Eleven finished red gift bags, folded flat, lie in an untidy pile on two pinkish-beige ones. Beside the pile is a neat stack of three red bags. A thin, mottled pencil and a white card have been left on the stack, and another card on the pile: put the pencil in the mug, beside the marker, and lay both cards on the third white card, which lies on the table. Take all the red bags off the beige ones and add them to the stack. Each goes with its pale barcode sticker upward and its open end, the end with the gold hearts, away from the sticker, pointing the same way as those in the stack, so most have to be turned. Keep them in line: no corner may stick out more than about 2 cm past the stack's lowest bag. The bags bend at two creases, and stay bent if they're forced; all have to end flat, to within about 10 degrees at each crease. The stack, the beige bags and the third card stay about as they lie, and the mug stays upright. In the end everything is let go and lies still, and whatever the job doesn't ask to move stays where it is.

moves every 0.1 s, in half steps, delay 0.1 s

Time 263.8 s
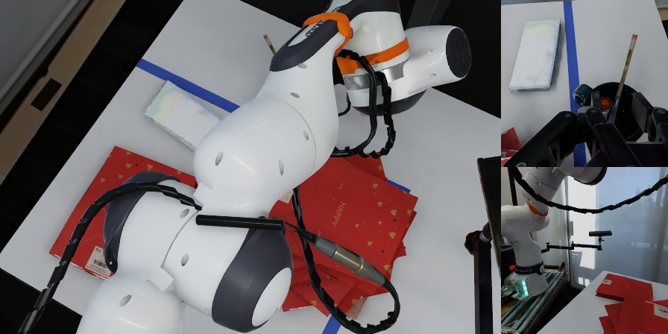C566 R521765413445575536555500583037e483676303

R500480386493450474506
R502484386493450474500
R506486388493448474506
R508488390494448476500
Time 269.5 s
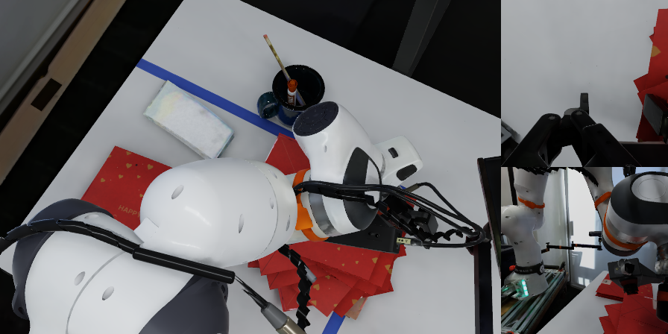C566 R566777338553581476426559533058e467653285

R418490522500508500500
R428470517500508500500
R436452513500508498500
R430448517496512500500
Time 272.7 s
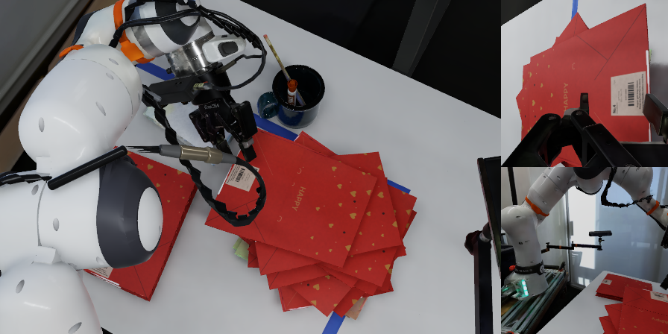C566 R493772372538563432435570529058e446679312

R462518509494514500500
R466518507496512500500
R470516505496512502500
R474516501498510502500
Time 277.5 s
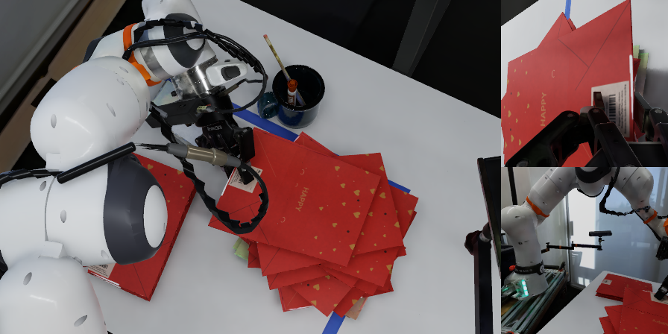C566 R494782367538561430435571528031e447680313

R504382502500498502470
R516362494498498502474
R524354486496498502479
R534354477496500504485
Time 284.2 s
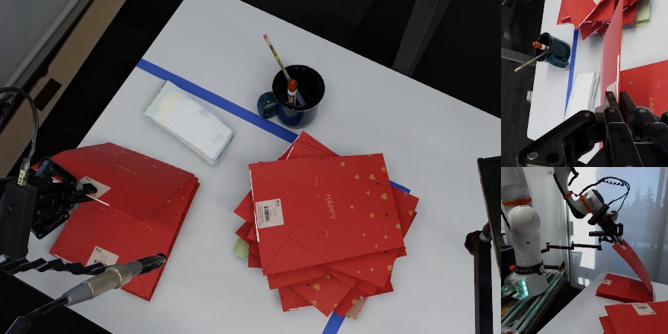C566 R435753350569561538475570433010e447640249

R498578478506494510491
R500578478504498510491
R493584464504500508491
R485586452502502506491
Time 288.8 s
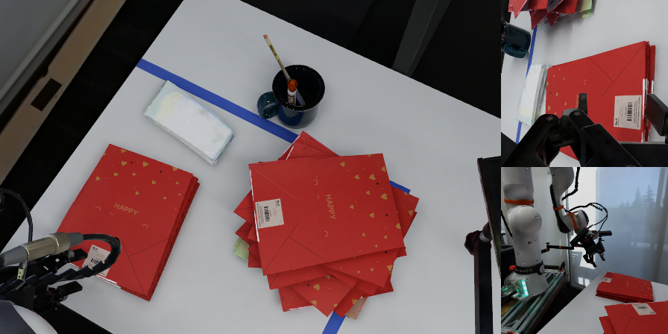C566 R428781327566562542477570433061e439641255

R570424519504514510500
R588422518504514512500
R596434512504514512500
R598450508504512512500
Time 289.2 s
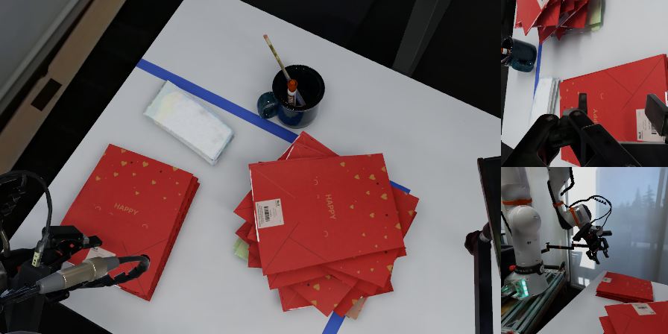C566 R436773330568563538471570435061e445640249

R594464510504512514500
R592472514506510514500
R594476520506508514500
R596478522506508512500
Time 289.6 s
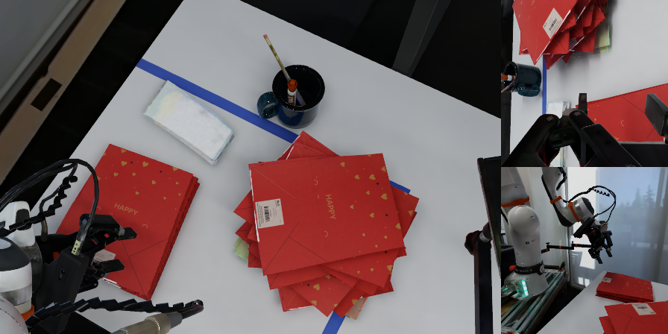C566 R450768332568566532461569439061e453639240

R594478522506508512500
R594480522508508510500
R594482522508508510500
R594484522508508510500
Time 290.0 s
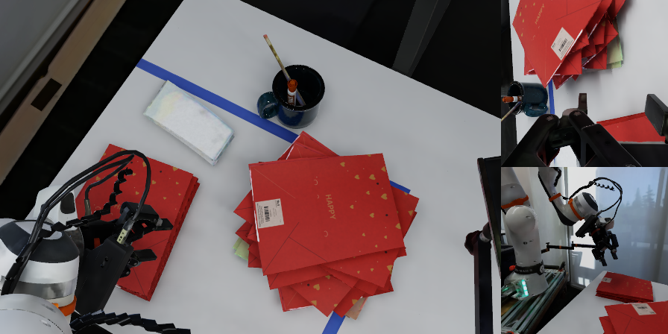C566 R464765335566569528454568442061e457640236

R596486522506508510500
R596486524506508510500
R597486526506508510500
R597486530508508508500
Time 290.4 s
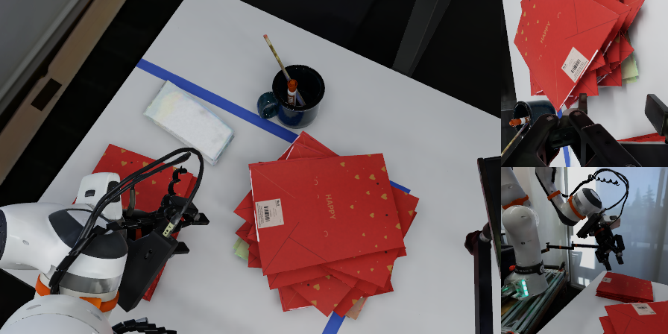C566 R478764337564572525447566447061e459640233

R599486532508508508500
R599490532506508506500
R601494532504510506500
R603500534504510506500
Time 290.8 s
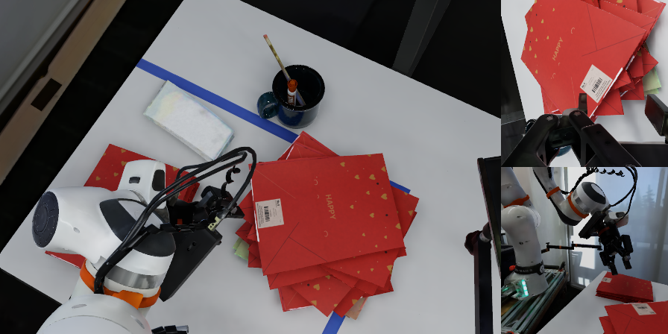C566 R493762340562575522439564453061e460640234

R603504536504510506500
R605506536504510506500
R607508536502510506500
R607508536502510504500
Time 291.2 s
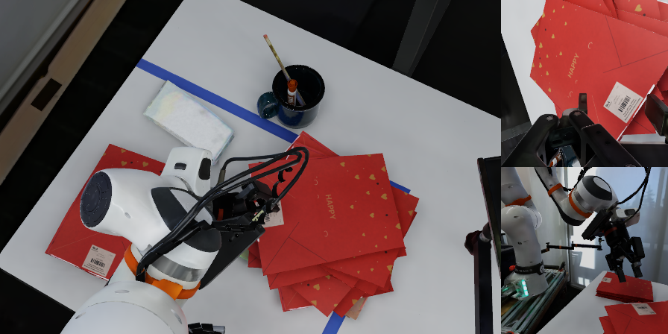C566 R505762343560578520434562458061e461640237

R607510536502510506500
R607512536502510506500
R605514534502512506500
R605518534502512508500
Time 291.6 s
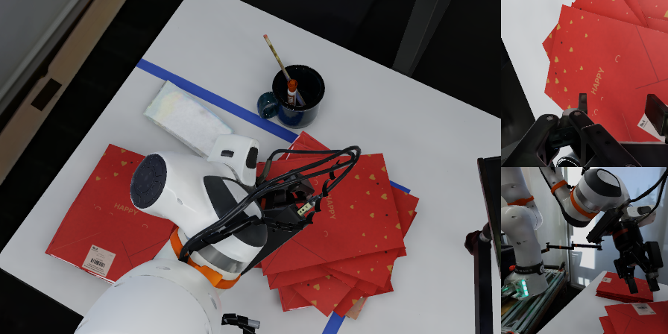C566 R520762346558579518429560463061e462640245

R605520534500512508500
R605522534500512508500
R607522534500512506500
R607524536502512506500
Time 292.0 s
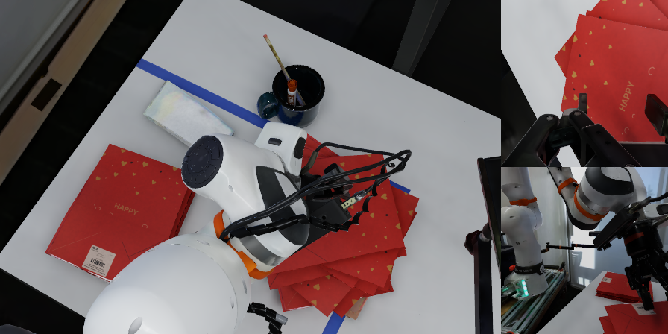C566 R535763350555582514423556469061e463642256

R605526534502512506500
R607530534502512506500
R607534534502510506500
R607536534500510506500
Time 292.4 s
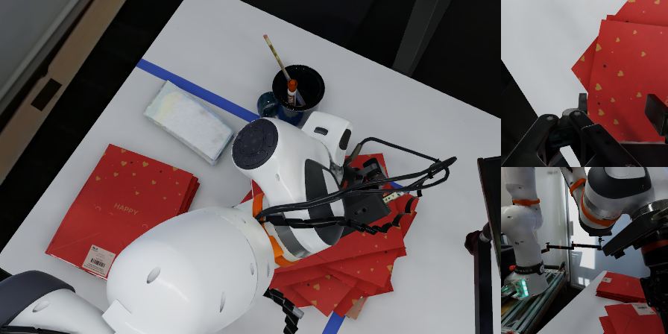C566 R547765353552584512419553475061e465644266

R605540534500510506500
R601544534500510506500
R595546534502510504500
R575542529502508502500
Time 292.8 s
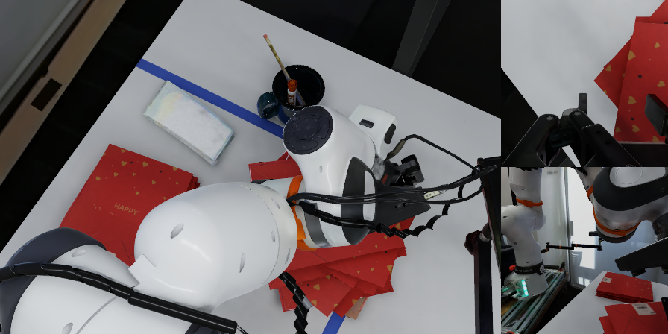C566 R561768355549587509416550481061e468648276

R561546525502506502500
R546548521502504504500
R538548519502504504500
R534546515
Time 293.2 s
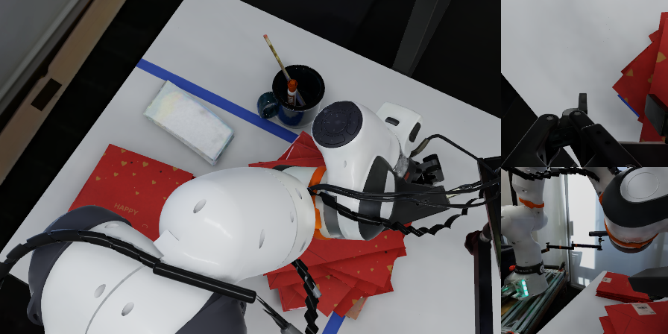C566 R569772358548587507414549485061e472653283

R530542515500504502500
R526538513
R524536514502502504500
R522534510
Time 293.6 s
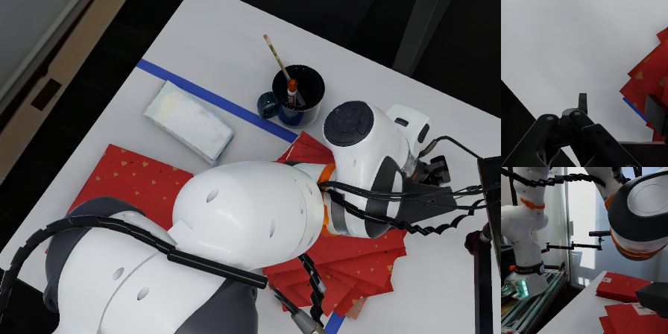C566 R572776359548588506413548487061e475656286

R522534508502502504500
R520532508
R514528508
R510524508
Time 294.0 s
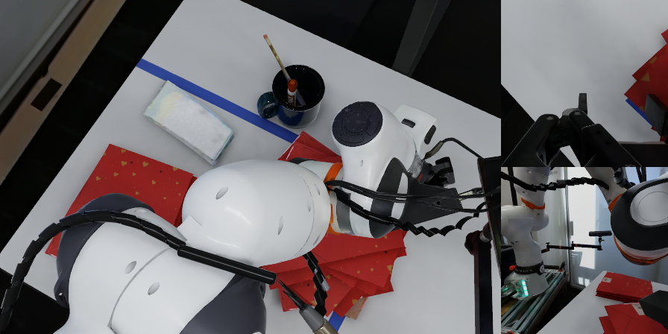C566 R574778359547588506413547488061e476657287

R508522506
R506520506
R506520504
R506518504
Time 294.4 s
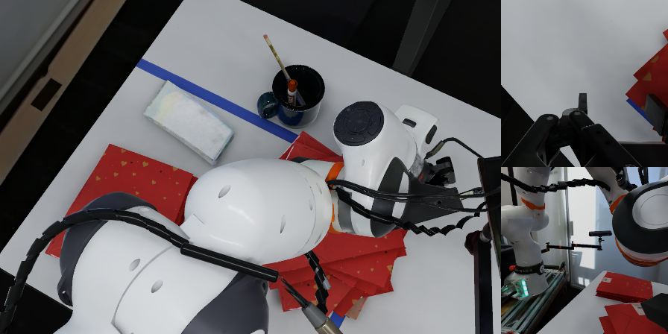C566 R574779360547588506413547488061e477658288

R506514502
R504508502
hold
hold
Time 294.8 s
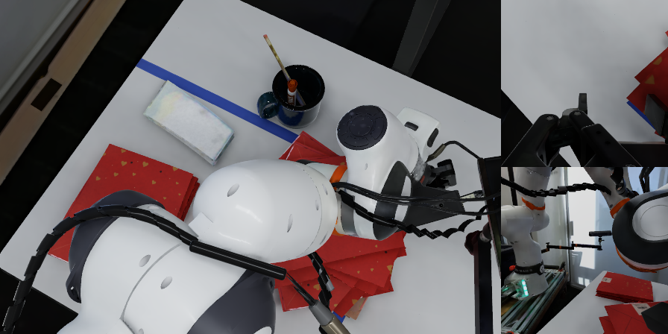C566 R576781360546588507412547488061e479660289

R498496500
R498496500
R496498498
R496498498
R496498498
R496498498
R496498498
R496498498
R480490498
R464482501498498500500
R444482495
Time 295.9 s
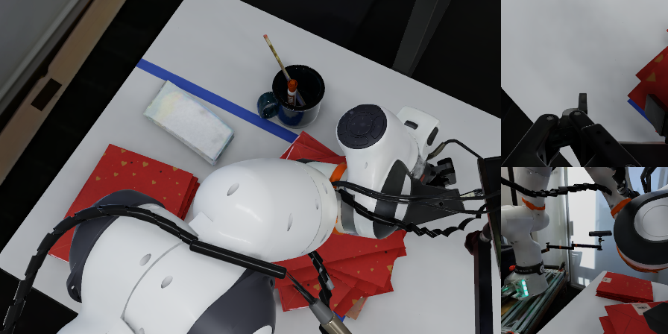C566 R575781361546588507413547488061e478659289

R430484485
R423486474
R421488468
R421490466
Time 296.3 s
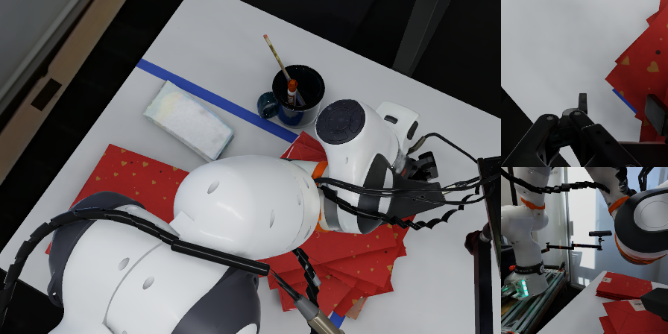C566 R567780362546588508413547485061e474657288

R419490466
R427474469
R435458471
R427454467498508496500
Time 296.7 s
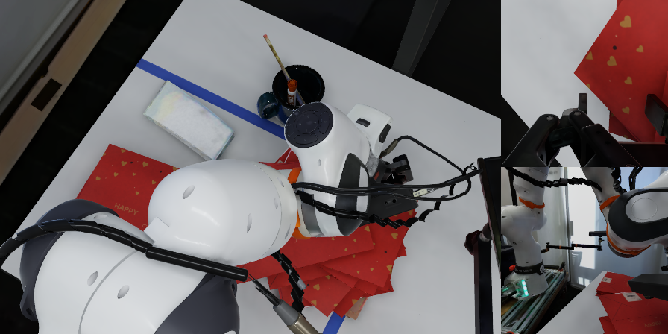C566 R555779361546589508413546485061e469653283

R417454464496510490500
R405460462494512488500
R425470467496510490500
R425478467496510490500
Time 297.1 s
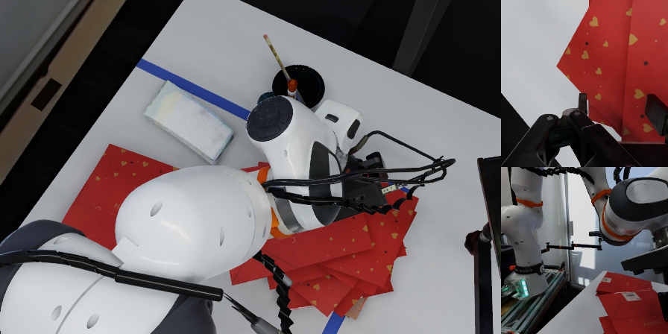C566 R542774359549587505414549485061e464648277

R427482465496510486500
R417484464496512484500
R435484469498510486500
R431484471498510486500
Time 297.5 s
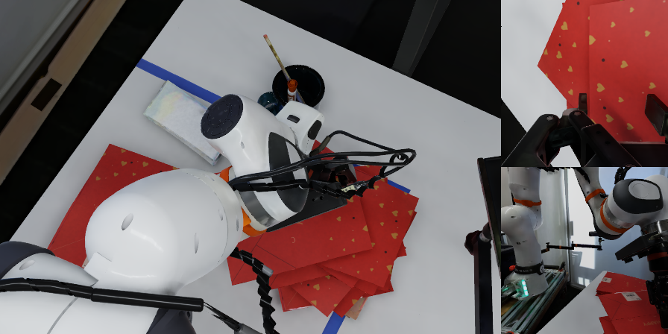C566 R532774357553585501416552486061e461646273

R429484471498510486500
R419486472496510484500
R438484477498508486500
R436486477500508484500
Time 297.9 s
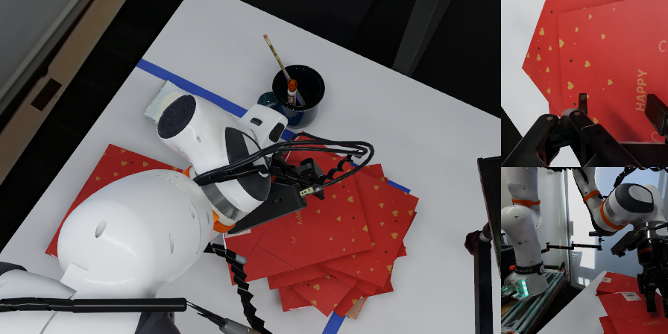C566 R520774354556583497418555486061e458645271

R436486477500510482500
R423488476498510480500
R442486481500508484500
R438488481500508484500
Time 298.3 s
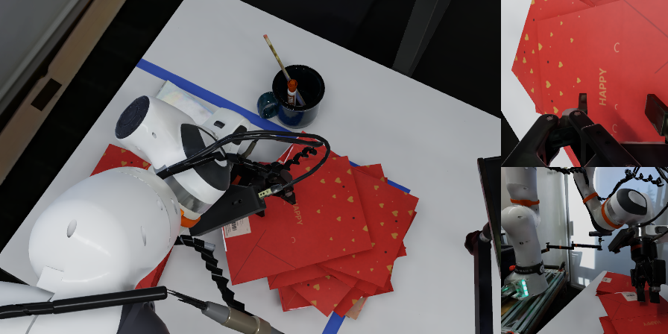C566 R509775352561579493421559486061e455644270

R438490479500510484500
R430494477500510482500
R440494481500510486500
R446498483500510486500
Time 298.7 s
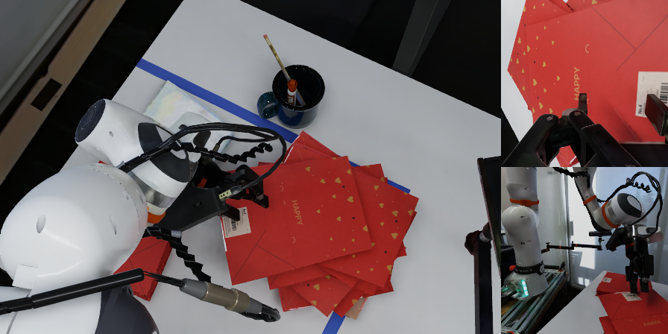C566 R498775351565575490424564486061e452644270

R458500485500510488500
R466502487502510488500
R470504491502510488500
R476504492502510488500
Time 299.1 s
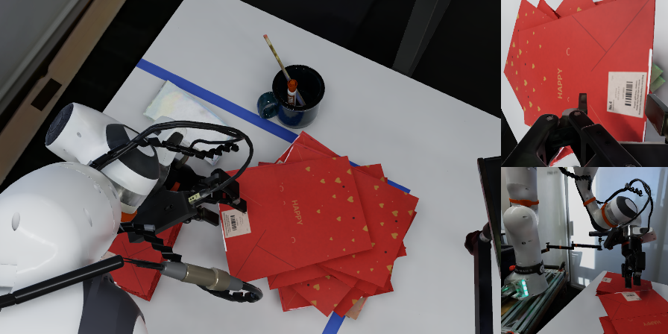C566 R490776349567573488426566486061e449644271

R482502494502508490500
R486500498502508490500
R488498500502508490500
R488496502502508490500
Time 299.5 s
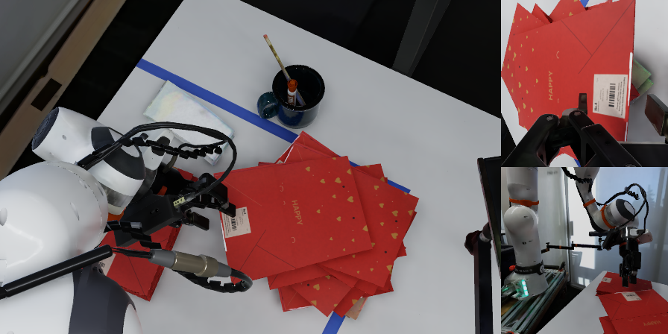C566 R486777347568572487427567486061e448645272

R488496502504508490500
R492496504504508490500
R498496506504508490500
R502494506504506492500
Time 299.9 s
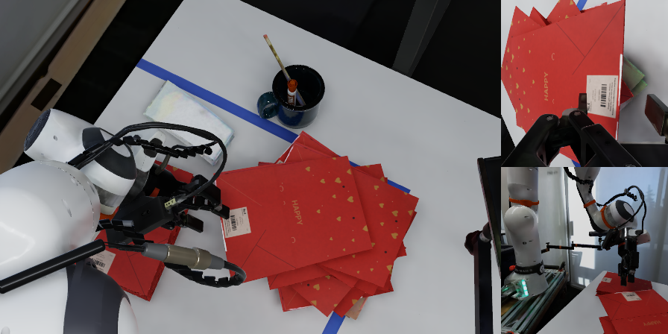C566 R483778346569571486428568486061e447645272

R506494508504506492500
R506492508504506492500
R506492508504506492500
R504494506504506494500
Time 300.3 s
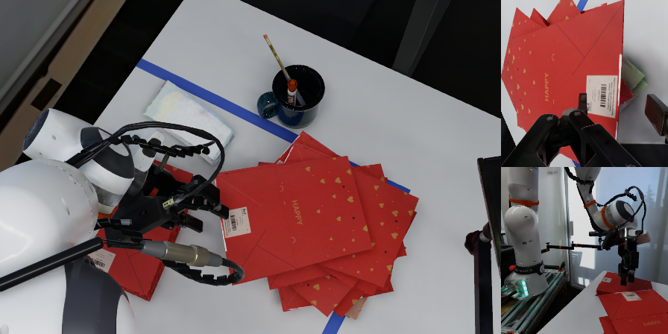C566 R483778347570570485428569487061e446645273

R504498506502504496500
R502500502
hold
hold
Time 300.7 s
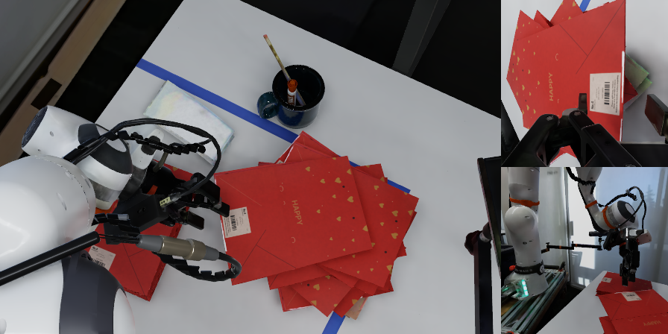C566 R484777347571569485430570489061e446646274

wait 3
R522520494500494500500
R542542489500490500500
R556556493500490500500
R560568499502492502500
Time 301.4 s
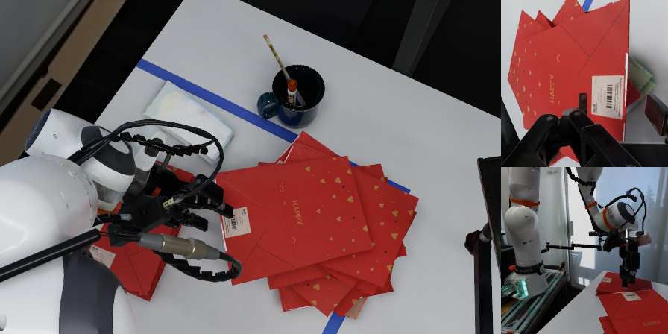C566 R486779347572568485431571488061e446646275

R546554503502494502500
R530540507502494502500
R514524510504494502500
R506514512504494504500
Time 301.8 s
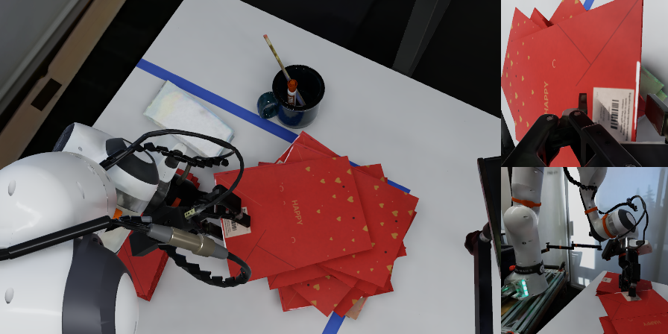C566 R493786345573567485431571487061e446648280

R504508512504494504460
R504506512504494504460
R506508510504496504460
R506508510504496504460
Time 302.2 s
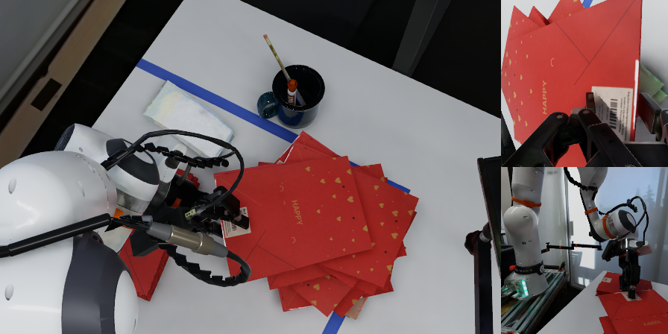C566 R493786346573567485431571487043e446649280

R506506506502496502462
R504508502502496504466
R502510500500496504467
R502510500500498504467
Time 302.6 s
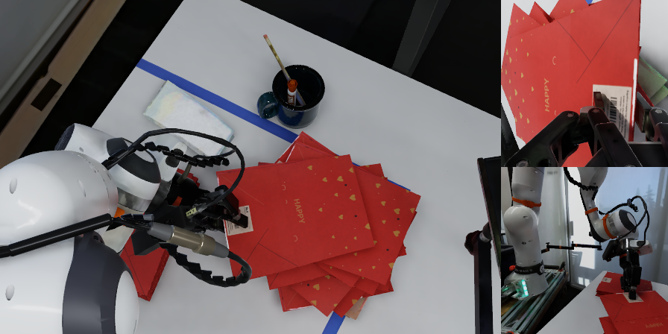C566 R493786347573567487432572487034e446649280

R500510500
R500510500
R500510498
R500510498
R494480498
R486450498
R492412498
R498382496498498504471
